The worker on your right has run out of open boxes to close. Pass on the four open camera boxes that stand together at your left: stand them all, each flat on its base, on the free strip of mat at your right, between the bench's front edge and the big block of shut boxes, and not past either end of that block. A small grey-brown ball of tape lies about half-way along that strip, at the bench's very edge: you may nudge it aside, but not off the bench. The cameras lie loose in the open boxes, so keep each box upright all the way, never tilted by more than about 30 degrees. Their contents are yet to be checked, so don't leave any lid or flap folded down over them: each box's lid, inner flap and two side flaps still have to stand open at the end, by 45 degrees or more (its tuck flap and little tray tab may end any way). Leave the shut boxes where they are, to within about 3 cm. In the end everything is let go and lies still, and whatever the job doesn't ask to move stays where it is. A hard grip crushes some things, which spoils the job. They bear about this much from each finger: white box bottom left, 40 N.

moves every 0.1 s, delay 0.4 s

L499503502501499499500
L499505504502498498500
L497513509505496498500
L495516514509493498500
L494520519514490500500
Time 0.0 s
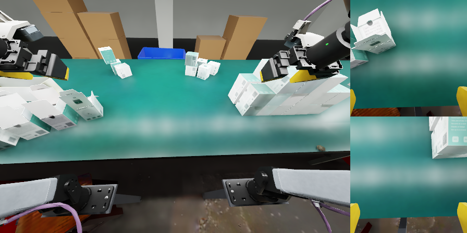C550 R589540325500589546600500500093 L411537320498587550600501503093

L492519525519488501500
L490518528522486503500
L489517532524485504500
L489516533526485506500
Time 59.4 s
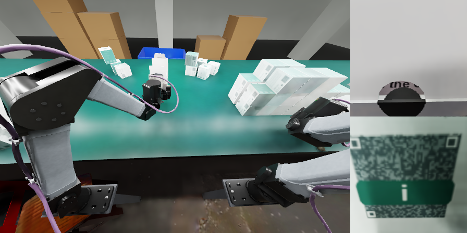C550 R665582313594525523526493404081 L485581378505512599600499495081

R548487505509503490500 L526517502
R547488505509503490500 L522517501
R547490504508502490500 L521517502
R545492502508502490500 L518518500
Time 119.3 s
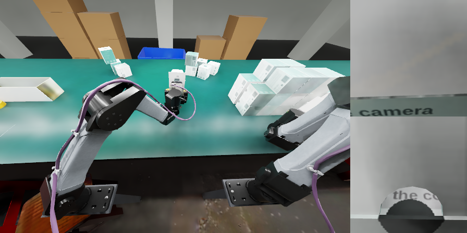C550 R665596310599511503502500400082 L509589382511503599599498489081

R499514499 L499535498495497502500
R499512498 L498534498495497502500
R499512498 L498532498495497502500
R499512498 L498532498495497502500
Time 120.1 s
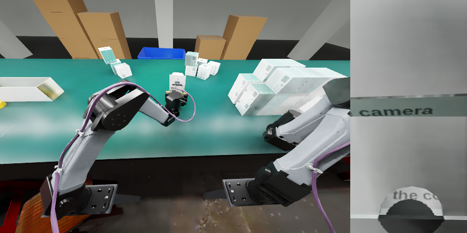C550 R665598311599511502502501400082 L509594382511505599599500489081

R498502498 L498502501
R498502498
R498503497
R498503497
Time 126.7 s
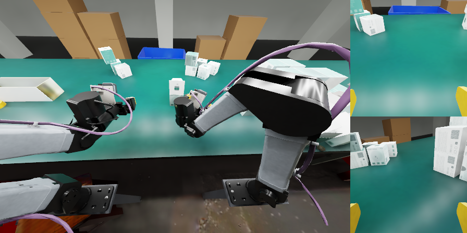C550 R540584352559503581581507441093 L441576344501521598600497500092

R453521506493489494500 L487519485493503501500
R453523506493489494500 L493518487493503501500
R454526506493489494500 L497518489493504501500
R468523503494491494500 L502516491494504501500
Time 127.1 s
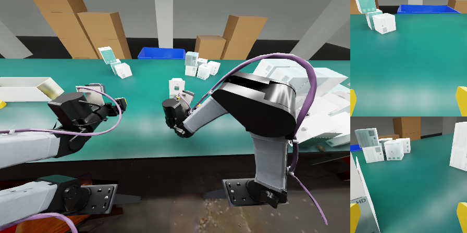C550 R525587354551503586586506449093 L429576341496522598600497505092

R472521504494492495500 L503516492494504501500
R475520505495492495500 L503517492494504501500
R472519506495492495500 L503516492494503501500
R476519503495493495500 L503516492494503501500
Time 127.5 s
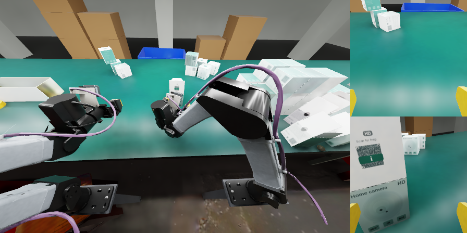C550 R511590357543504590590505457093 L425576339494523597600498506092

R480517504495493495500 L503513494495503501500
R484516505495494494500 L502508496497502500500
R486517506495494494500 L501504498
R488518506496495494500
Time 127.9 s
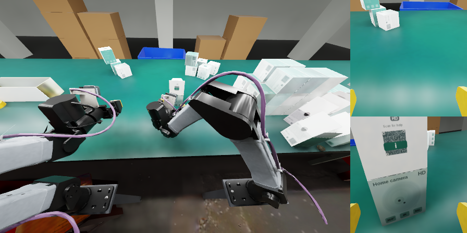C550 R504593359539505592592505461093 L426578338496524597600498505092

R489517505496495494500
R492514507497496495500
R494511508498496497500
R495509507499496498500
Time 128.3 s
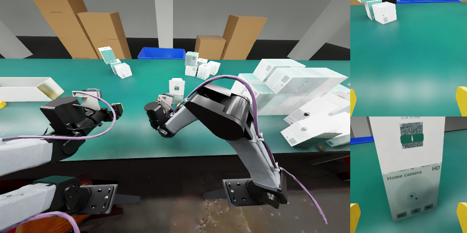C550 R501594360536505593593505464093 L426580337498528596600499503092

R497508506499497498500
R498507505499498498500
R498507504498498498500
R498508503498498498500
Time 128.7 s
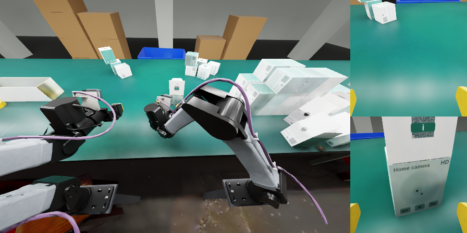C550 R499597361533506594594501467093 L426581337498528596600499503092

R498508503498498498500
R498507503498498498500
R499506502
R499503501
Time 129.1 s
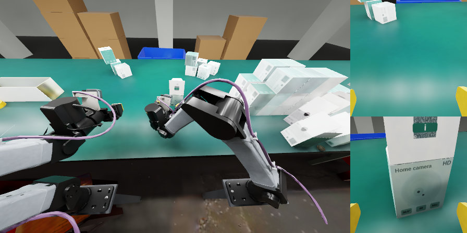C550 R499597362533506594594501467093 L426581337498528596600499503092

hold
hold
hold
hold
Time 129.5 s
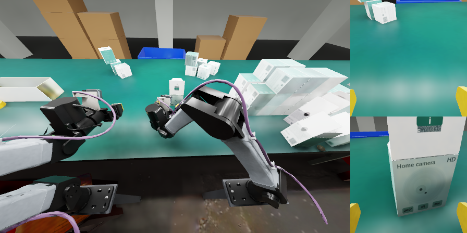C550 R498599363531506595595501469093 L426581337498528596600499503092

R503502502
R505501505
R509501508
R511501509
R511501509499500500500
R511501508
R511500507
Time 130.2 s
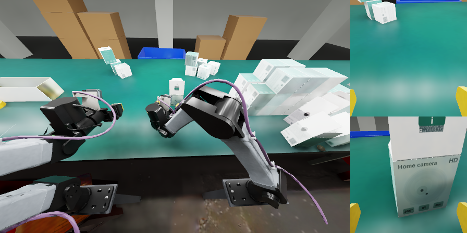C550 R499599363531507595595500469093 L426581337498528596600499503092

R512500507499500501500
R512500507
R512500507
R513499506499499500500
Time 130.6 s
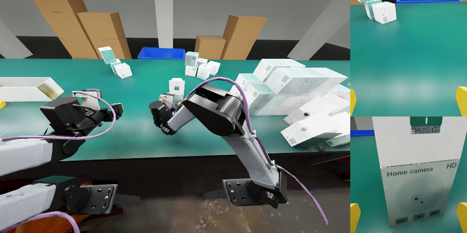C550 R502599367532507594595499468093 L426581337498528596600499503092

R513499506
R513499506498499501500
R512496506
R511495506
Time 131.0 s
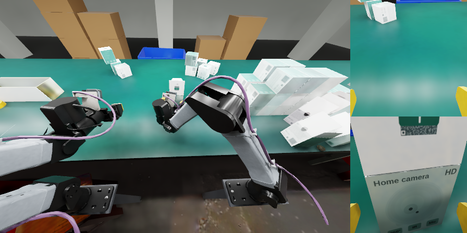C550 R505599370532508594595499468093 L426581337498528596600499503092

R512493506
R509493509500498502500
R507492512501496501500
R503491513501493501500
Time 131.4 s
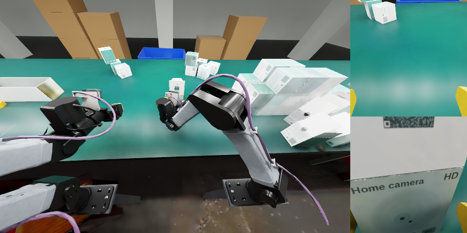C550 R508601373531510594595497469093 L426581337498528596600499503092

R500491512502491501500
R498490508502492502500
R496489507503492503500
R495489506503491504500
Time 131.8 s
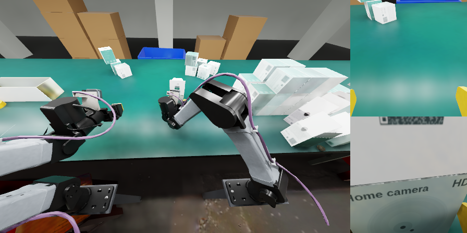C550 R509602377528512595596497473093 L426581337498528596600499503092

R494488506504490504500
R497488507504489504500
R498488506504488504500
R499488504504490504500
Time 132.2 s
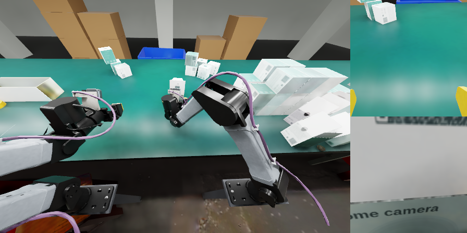C550 R509602380522513597597495478093 L426580337498528596600499503092

R498486501505493505500
R497483499505496505500
R497482498505497505495
R499483497505498505495
